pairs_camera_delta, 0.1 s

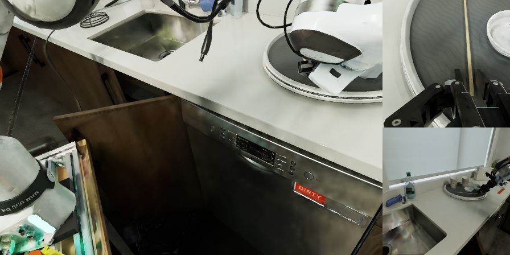R 327 -150 684, 10 -1 99, 99 -11 -10, 23. Camera 1207, -17 -72 -67

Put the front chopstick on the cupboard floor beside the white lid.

position x=+7 y=+3 z=+7 rotation rx=+0.2 ry=+1.7 rz=-0.5 grip=-1
